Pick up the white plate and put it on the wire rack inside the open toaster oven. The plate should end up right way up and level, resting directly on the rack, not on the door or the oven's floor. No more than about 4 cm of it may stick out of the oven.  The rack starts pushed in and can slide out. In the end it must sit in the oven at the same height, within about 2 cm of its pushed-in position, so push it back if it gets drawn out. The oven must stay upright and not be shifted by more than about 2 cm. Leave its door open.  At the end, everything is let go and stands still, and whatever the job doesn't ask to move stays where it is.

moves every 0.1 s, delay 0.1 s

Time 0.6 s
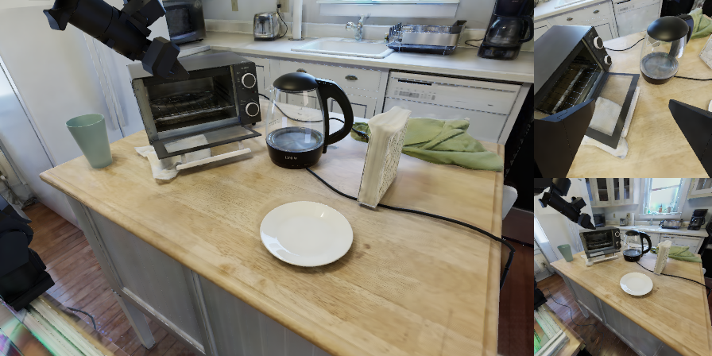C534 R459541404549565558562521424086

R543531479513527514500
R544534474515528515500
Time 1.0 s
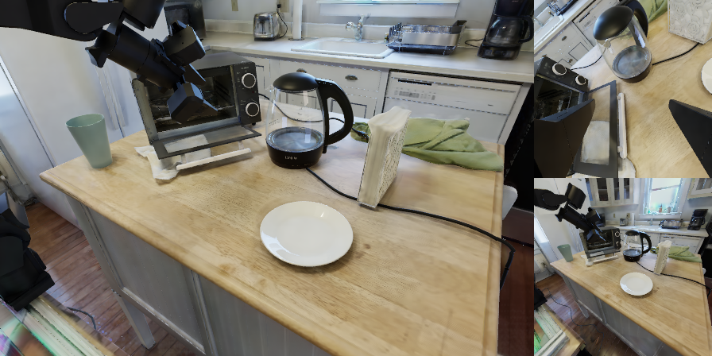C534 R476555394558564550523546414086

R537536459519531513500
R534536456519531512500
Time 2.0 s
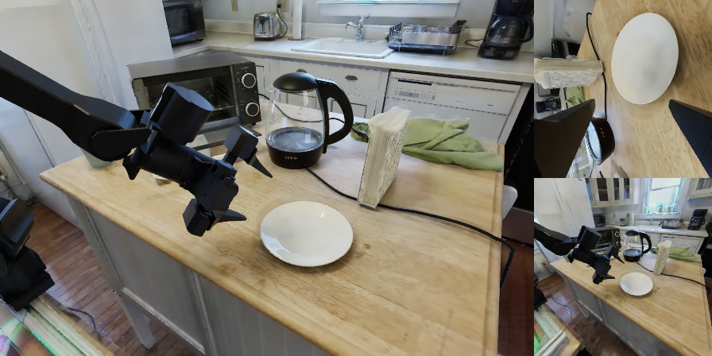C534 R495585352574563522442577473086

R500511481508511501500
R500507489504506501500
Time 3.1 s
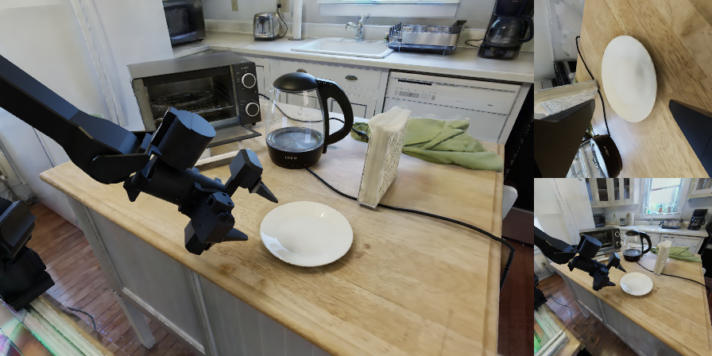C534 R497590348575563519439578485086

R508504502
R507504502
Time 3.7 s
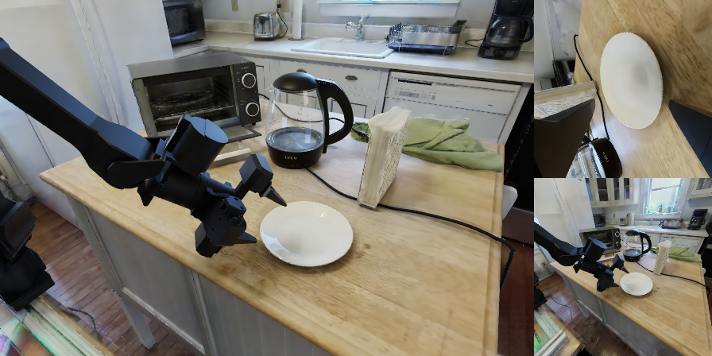C534 R500593348575563520439578484086

R504501500
R504502501
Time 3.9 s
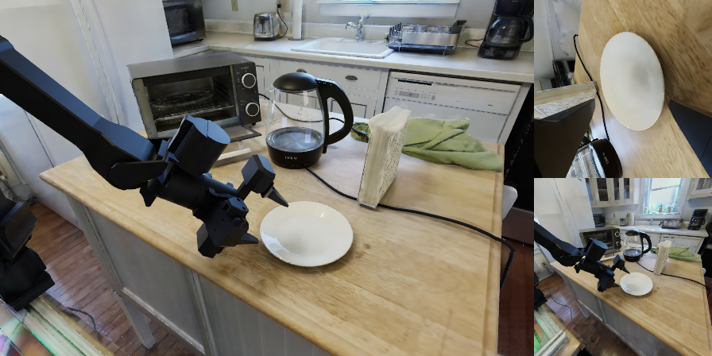C534 R501593349575563520439578484086

R505502501
R505502500
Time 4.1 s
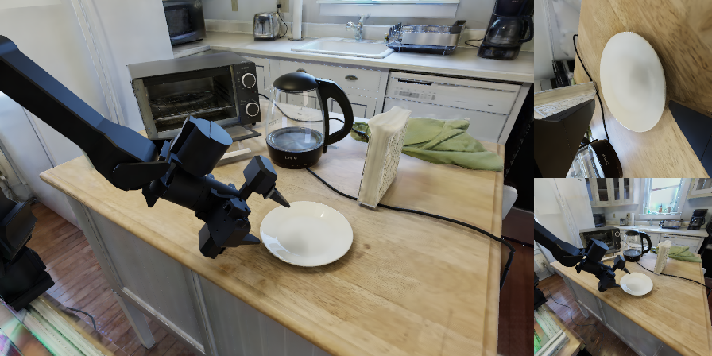C534 R502594349575563520439578484086

R505501500
R504502501
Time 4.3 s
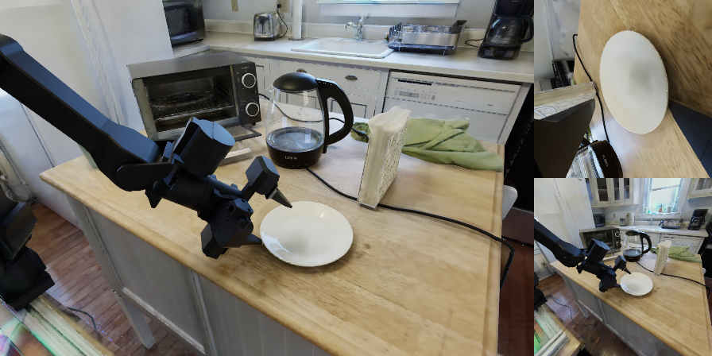C534 R503594349575563520439578484086

R504502501
R505501501
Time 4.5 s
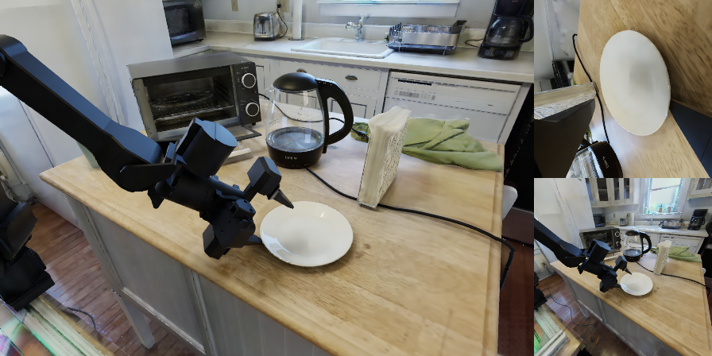C534 R503595349575563520439578484086

R505501500
R504501500
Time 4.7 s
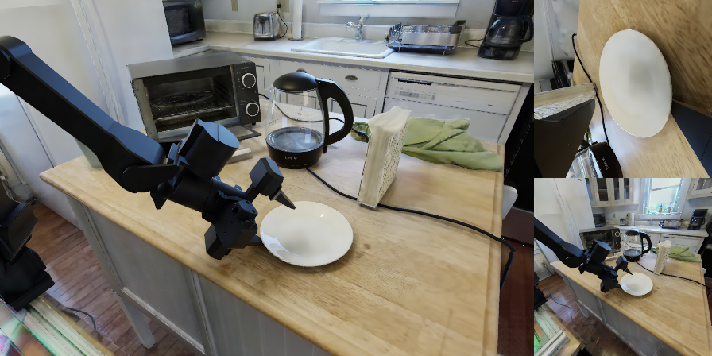C534 R504595349575563520439578484086

R502501500
hold
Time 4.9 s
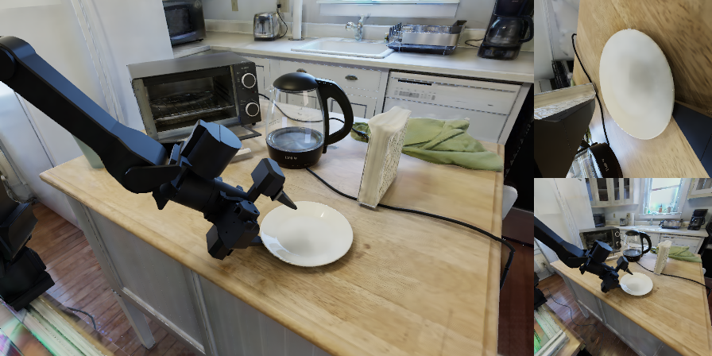C534 R505595349575563520439578484086

hold
hold
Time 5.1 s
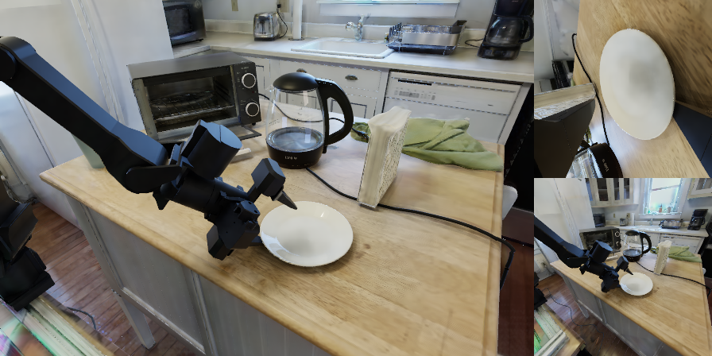C534 R505595349575563520439578484086

R500499500501500499460
R499499499501500499460
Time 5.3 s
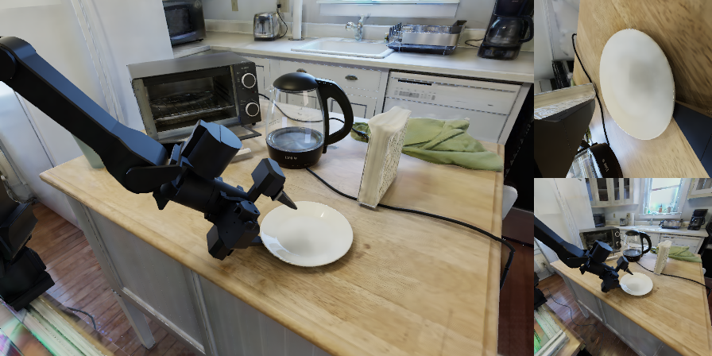C534 R505595349575563520439578485071

R496500499500500500460
R495500499500500500460
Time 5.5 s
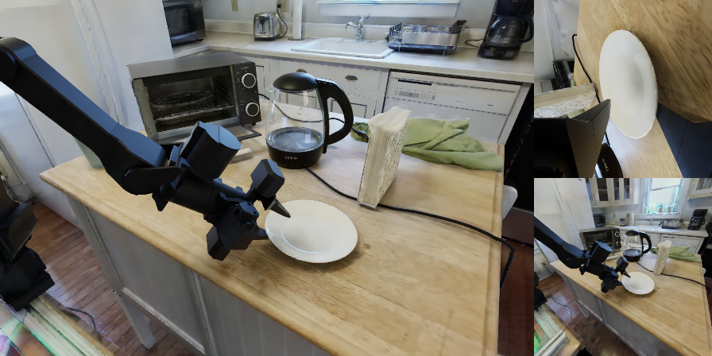C534 R504595349575563520439578485028

R494500499500500500472
R494500499500500500486
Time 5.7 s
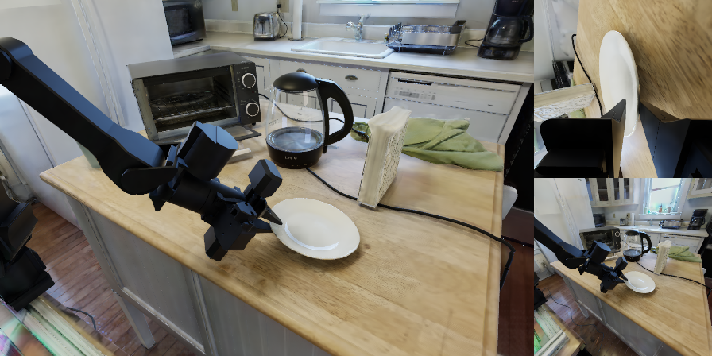C534 R503595349575563520439578485001

R494499498
R494499498
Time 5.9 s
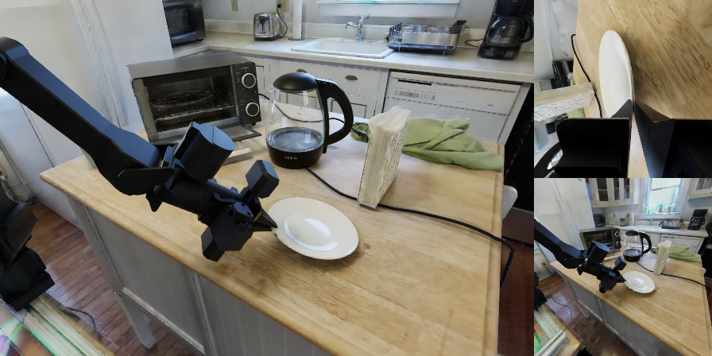C534 R502595349575563520439578485001

R495499498
R495499499
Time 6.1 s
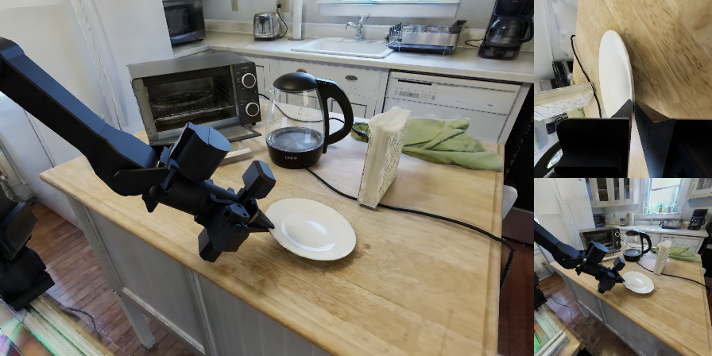C534 R500595348575563519439578485001

R493495498
R490491497500500498500
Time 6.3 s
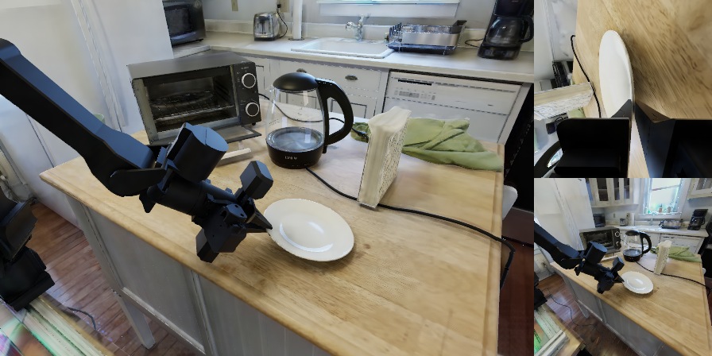C534 R499595348575563519439578485001

R489489497
R490488497501500498500
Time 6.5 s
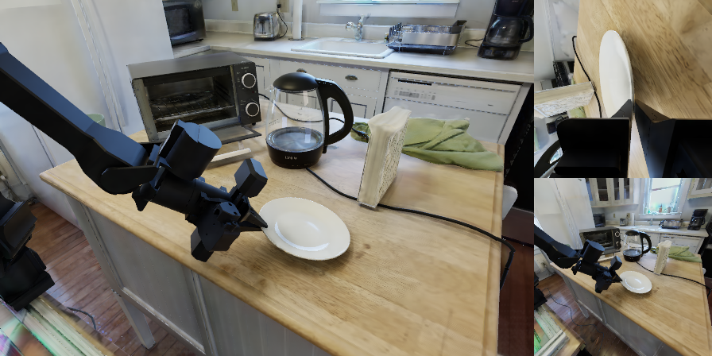C534 R497593347576562519440579485001

R494491499
R494492498501500498500
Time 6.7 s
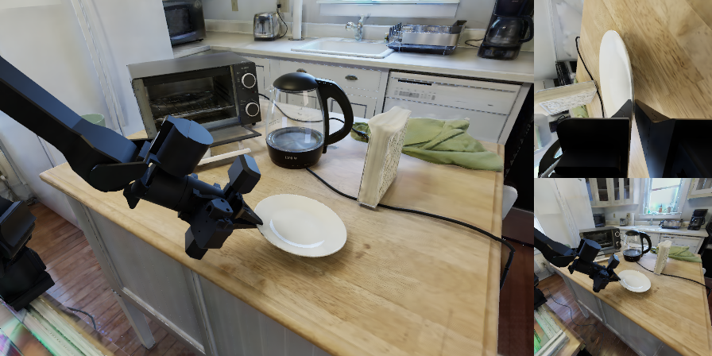C534 R495591347577561520441579486001

R492490498
R490488498500500497500
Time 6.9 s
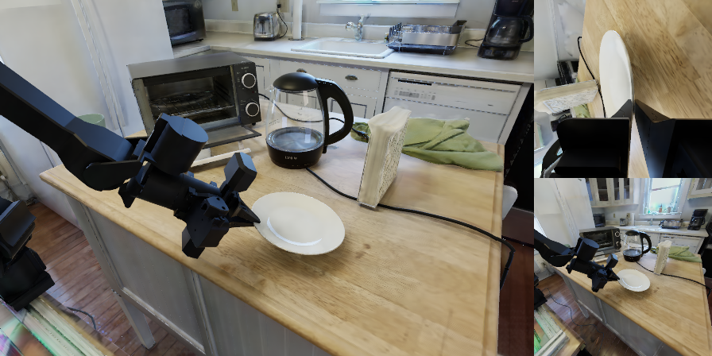C534 R494589347577560520441580486001

R489488498
R493492498
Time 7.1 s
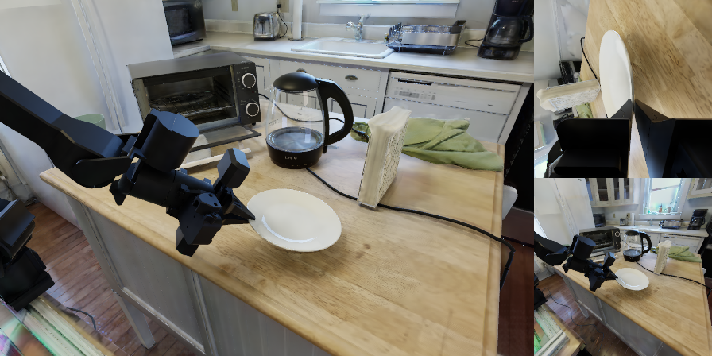C534 R492587346578559520443581486001

R498496499
hold
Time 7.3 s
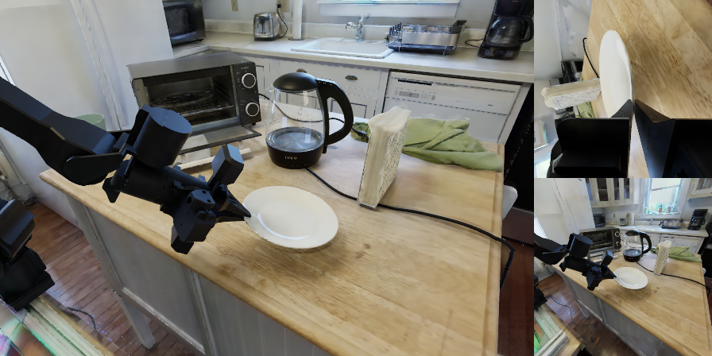C534 R491586346578559520443581486001

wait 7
R497498509501497499500
R489493532501488498500
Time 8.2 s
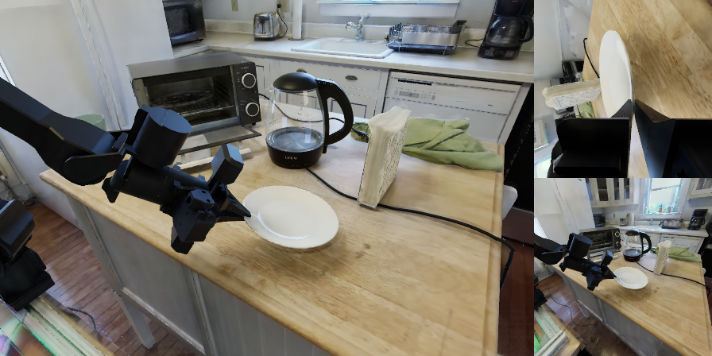C534 R491586347579558521443581486001

R475487560501476498500
R460482580502467497500
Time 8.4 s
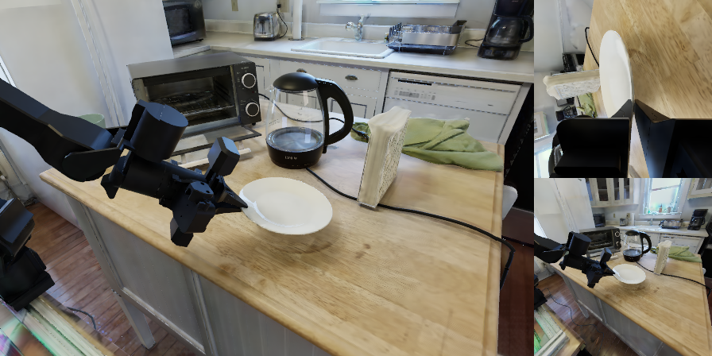C534 R487583358576557533448582478001

R444481587502462497500
R434481581502461496500
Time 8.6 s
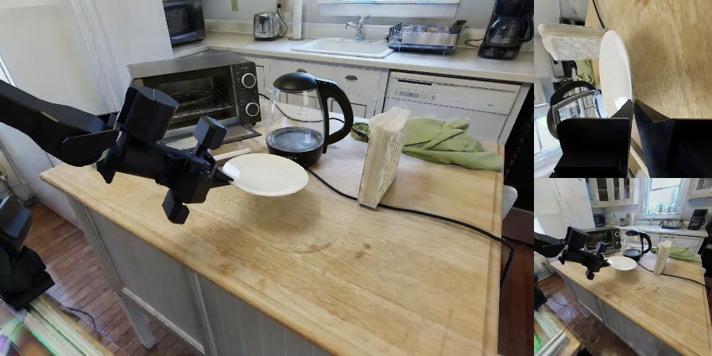C534 R476579376566554553457584467001

R432483567503464497500
R440487549503471498500
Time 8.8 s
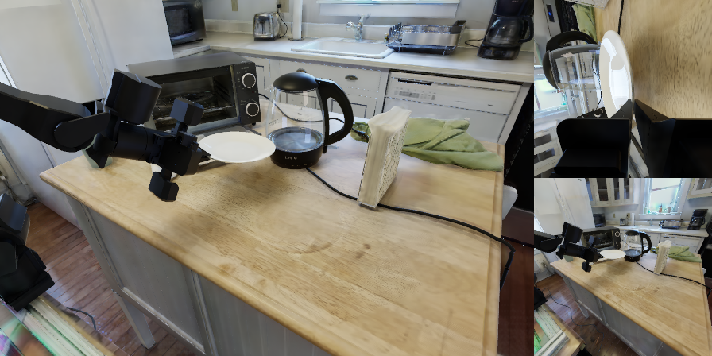C534 R462575390551551569469586459001

R460492528502482498500
R483496510500493499500
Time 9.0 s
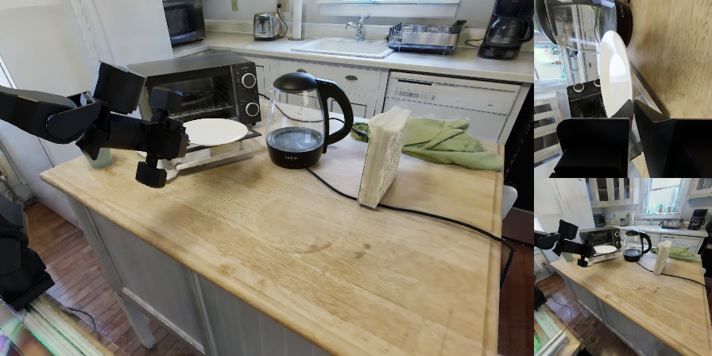C534 R453573397540549577476587457001

R497500501
hold
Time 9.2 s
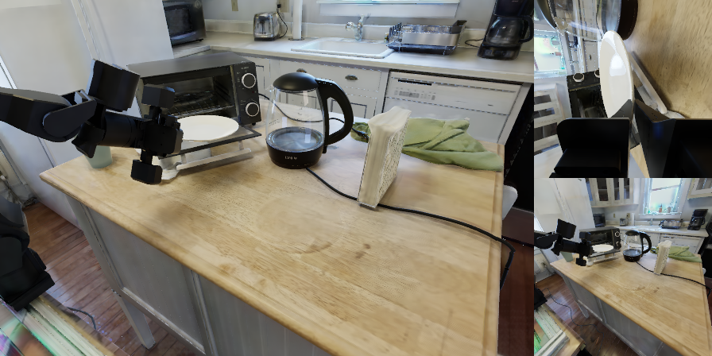C534 R452573397540550577476587456001

hold
hold
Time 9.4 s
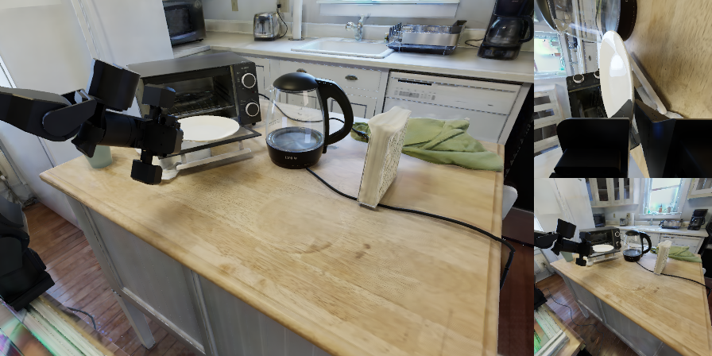C534 R452573397540550577476587456001

hold
R500498505500499500500
R501494517500496500500
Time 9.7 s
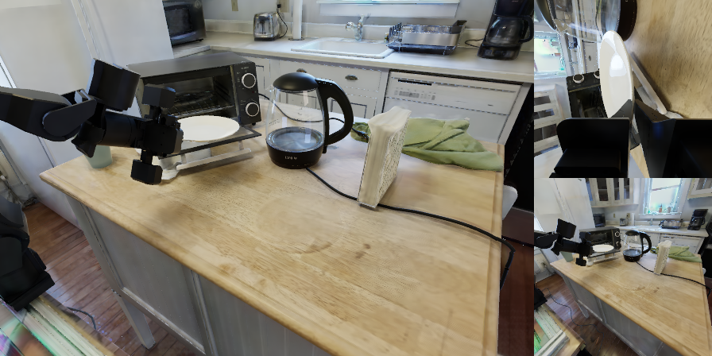C534 R453573397540550577476587456001

R502490534500492500500
R502487550501489500500
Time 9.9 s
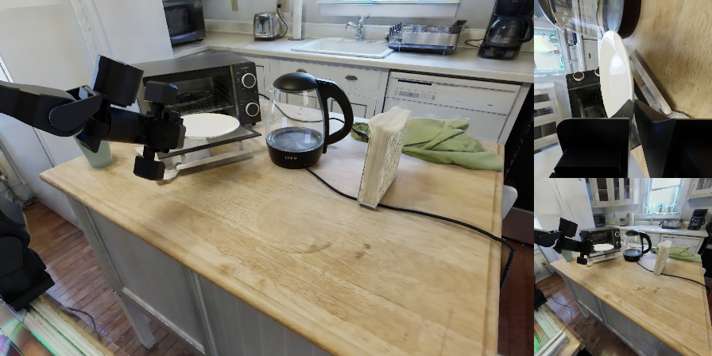C534 R453571403536550579478586455001

R498489564501486500500
R492493574500484500500
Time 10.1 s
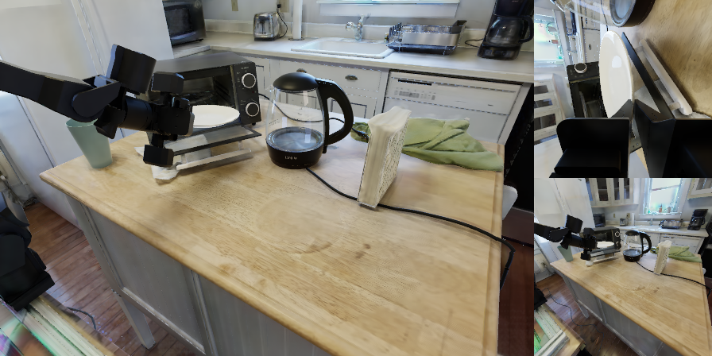C534 R453569416528550582483587453001

R486498580500483500500
R481503580501483499500
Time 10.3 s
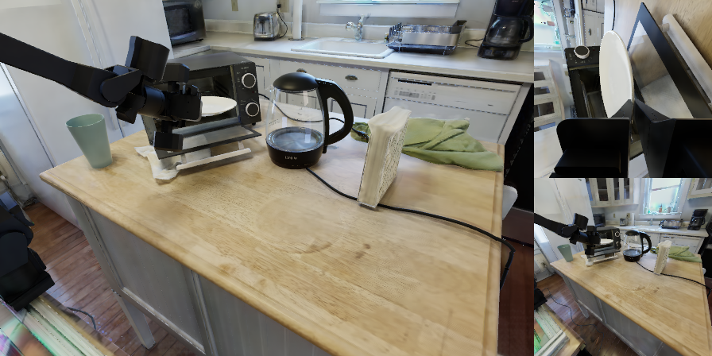C534 R450569432519550585488587451001

R476510574500485500500
R473512564500487500500
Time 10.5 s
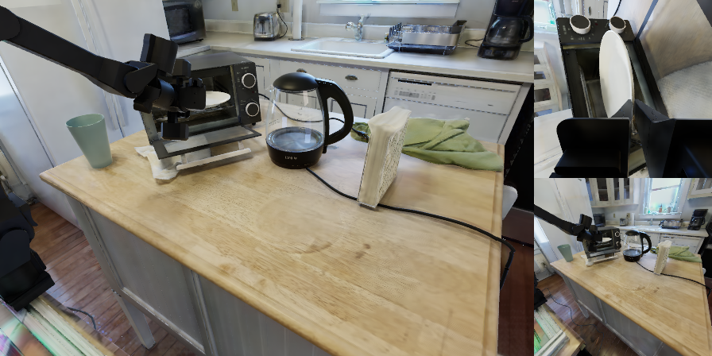C534 R446572447509550586494587451001

R476512548500490500500
R485508529500494500500
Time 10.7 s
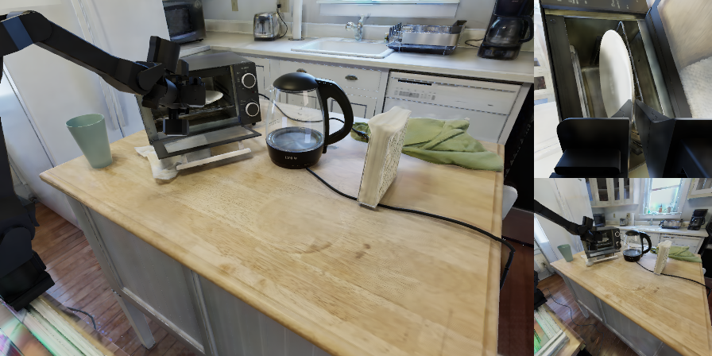C534 R440575458502550586497587450001

R494504511
R499499502
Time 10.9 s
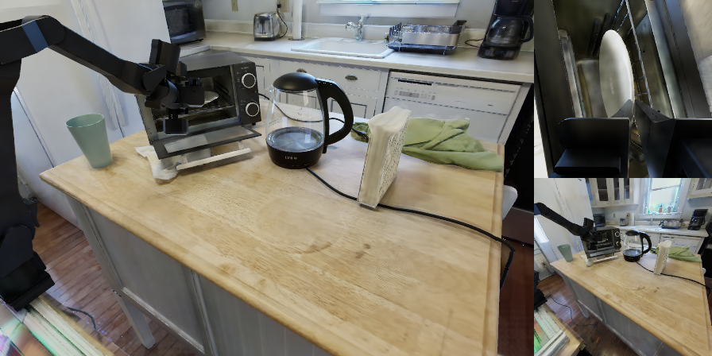C534 R439576460500550586498586450001

hold
hold
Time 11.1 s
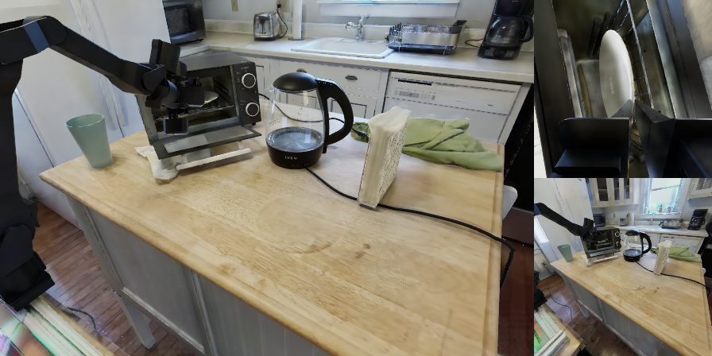C534 R439576460500550586498586450001

hold
R499501502
R499503503500499500500
R499503504
R500503504501499500500
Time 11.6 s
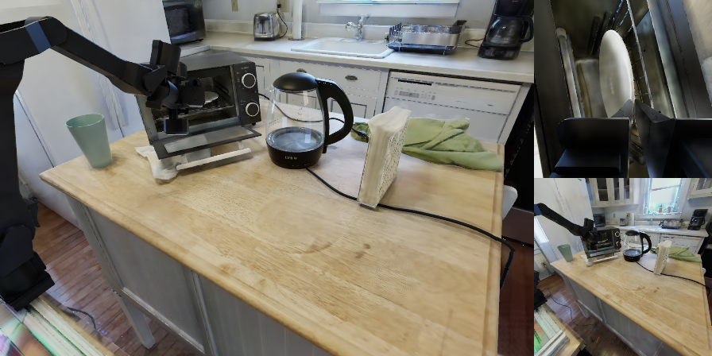C534 R438576461500550586499586450001

R499503504
R499503504500499500500
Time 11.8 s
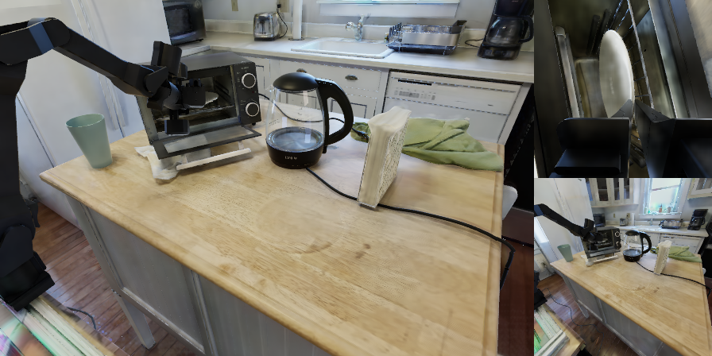C534 R438577462499549587499587451001

R499503504500498500500
R499502503
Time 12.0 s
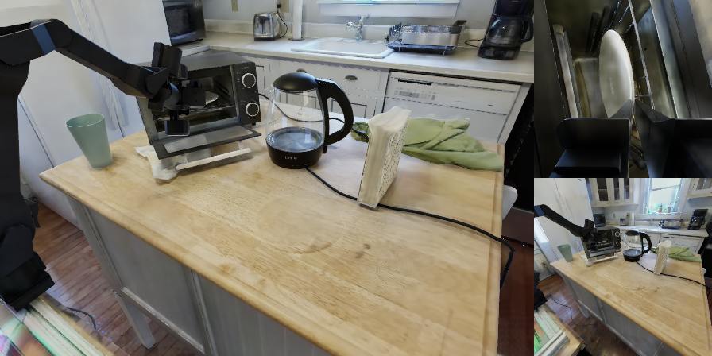C534 R438578463498550587499587450001

R499502502
R500504501
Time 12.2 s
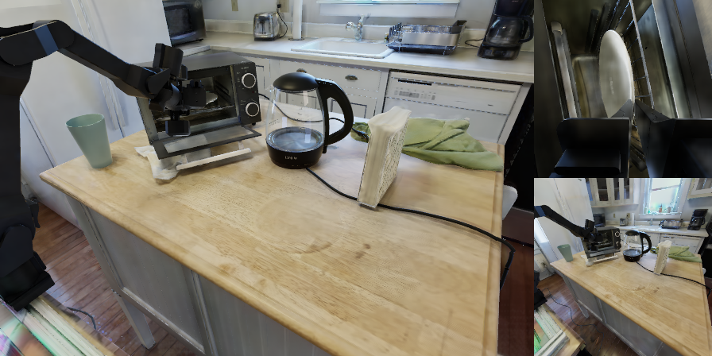C534 R438578463498549587500587451001

R500505501
R500505501
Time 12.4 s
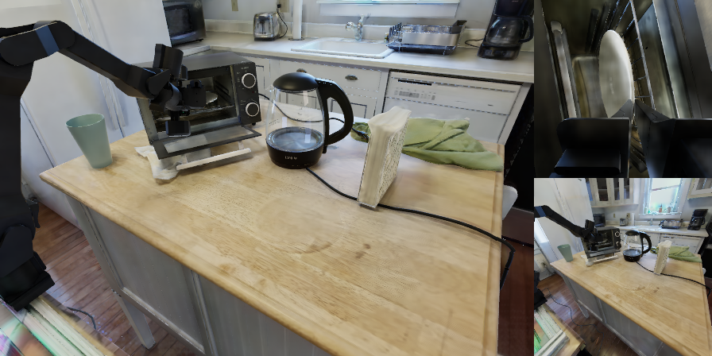C534 R438578463498549587500587451001

R499505501
R499504501
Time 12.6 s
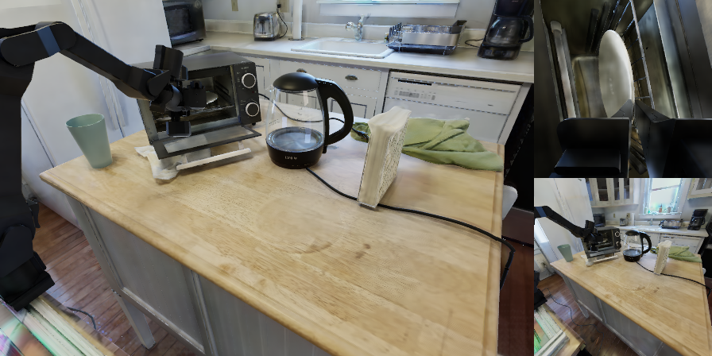C534 R438578464498548587500587452001

R499503500
R500503499
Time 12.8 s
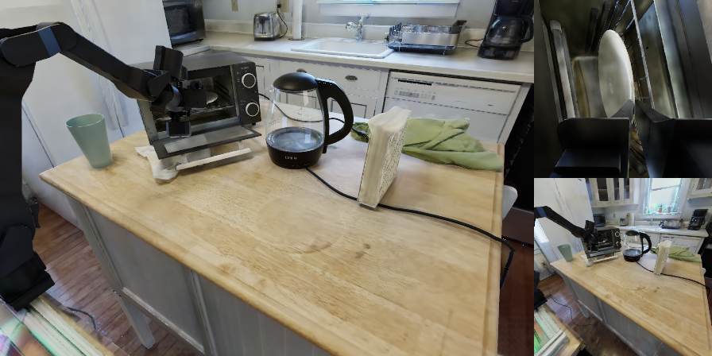C534 R438579464498548587500588452001

R500504499
R500504499
R500502499
R499502500
R500502500
hold
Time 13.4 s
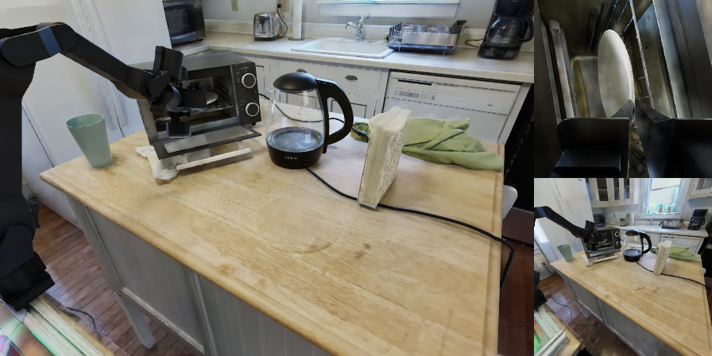C534 R438579464498549587500587451001

hold
hold
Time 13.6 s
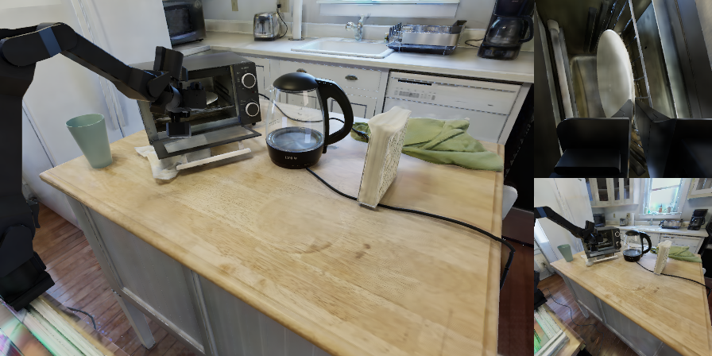C534 R438579464498549587500587451001

hold
R500500500500500500516
R500501500500500500516
R500501498500500500514
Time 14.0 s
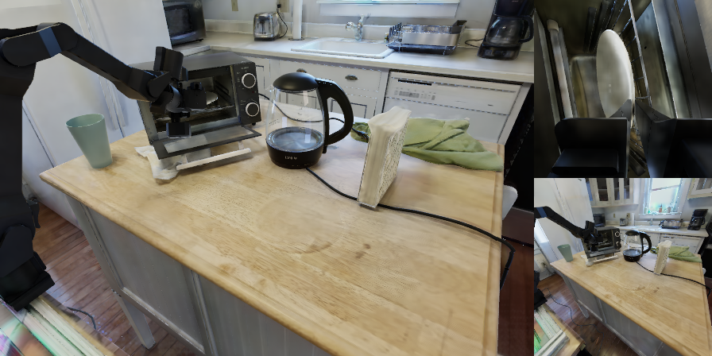C534 R438580464498549587500587451019

R500499497
R500499494
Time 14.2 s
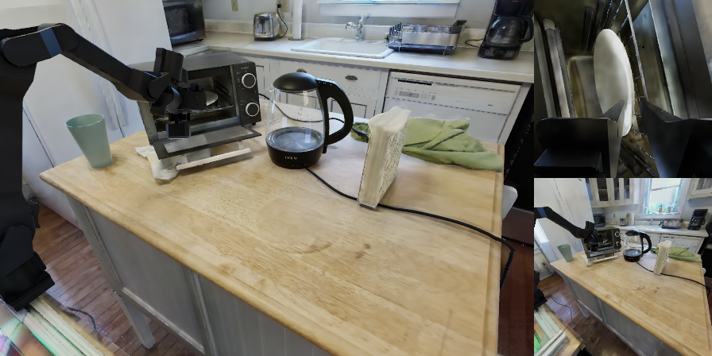C534 R437580463498550587500587450017

R500498492
R501495490
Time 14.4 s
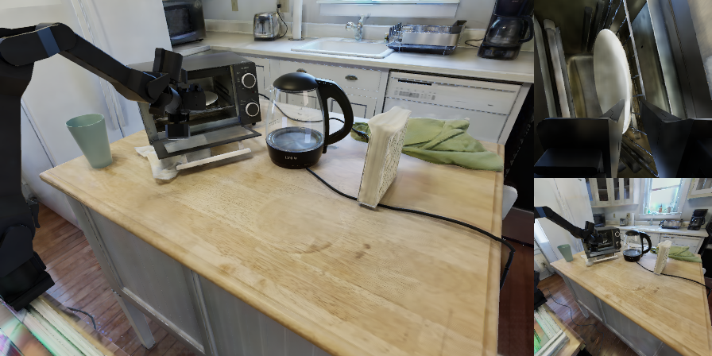C534 R437580462498550587500587450017

R502491489
R500489488500501500500
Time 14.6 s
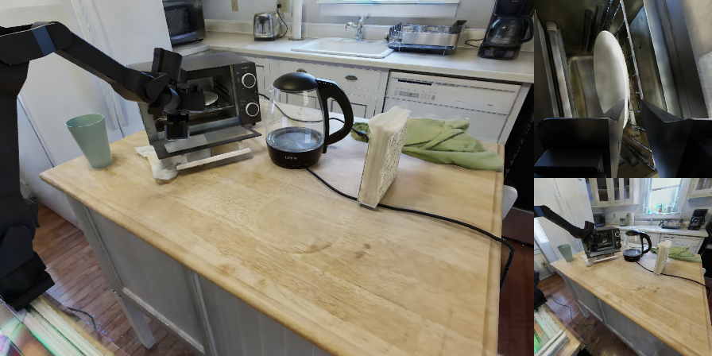C534 R438578460498549587500587451017

R500490488
R501491488
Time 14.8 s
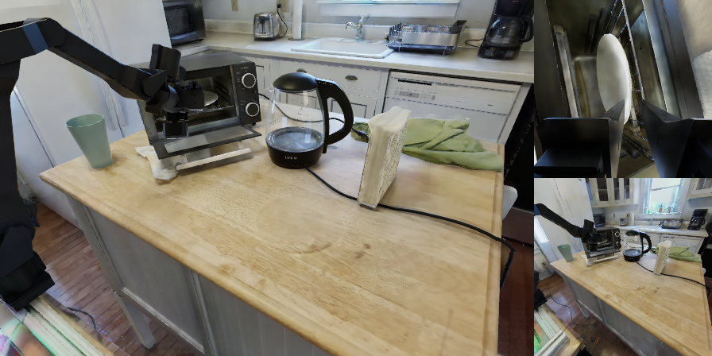C534 R437576457498550587499587450017

R500491488500501499500
R500490487
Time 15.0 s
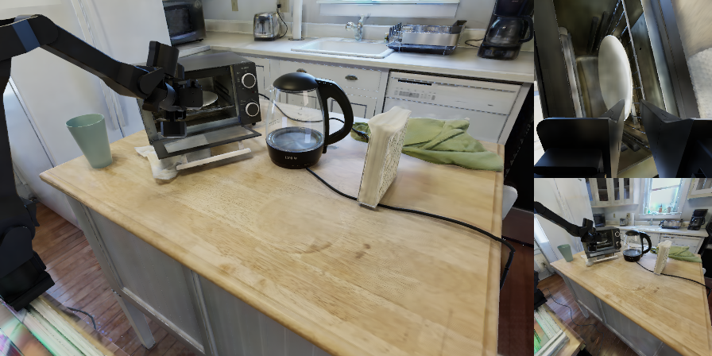C534 R438575455499550587499587450017

R500489488501502500500
R500493492
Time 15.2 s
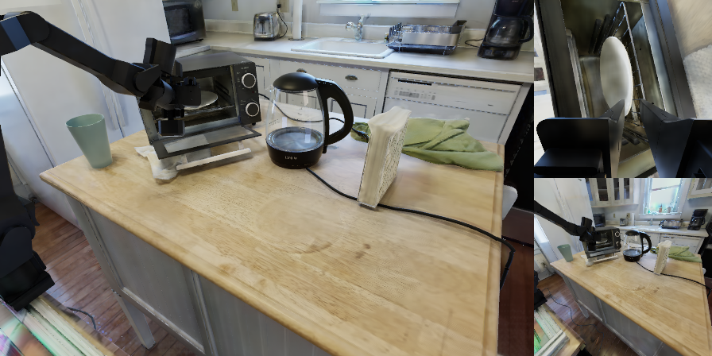C534 R438573452500549587499587451017

R501497496
hold
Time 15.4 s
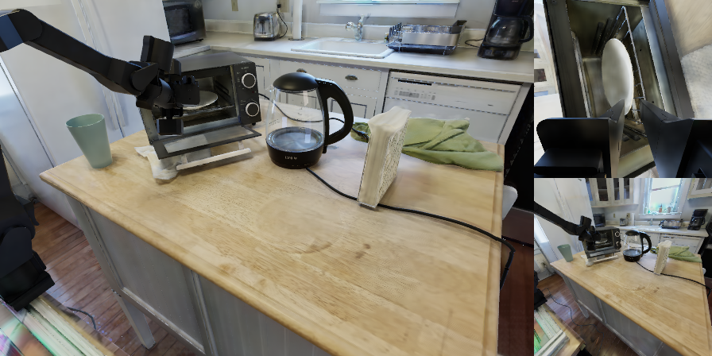C534 R438572452500549587498587451017

hold
R501498500
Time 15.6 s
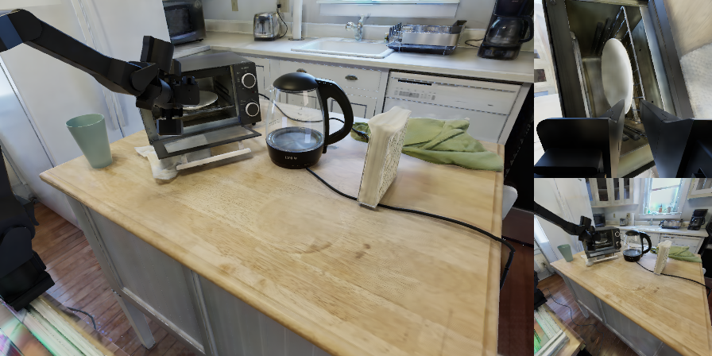C534 R438572451500549587498587451017

R501498500
hold
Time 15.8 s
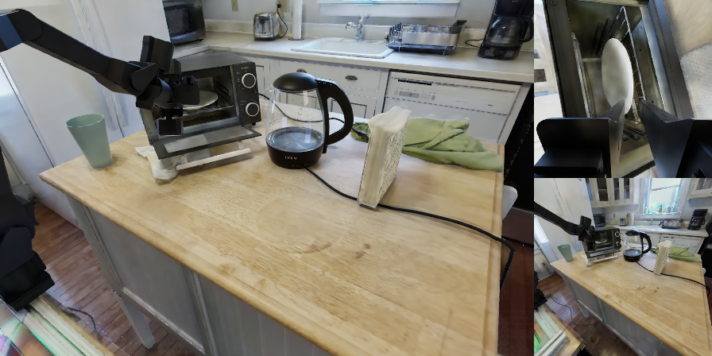C534 R438572451500549587498587451017

hold
hold
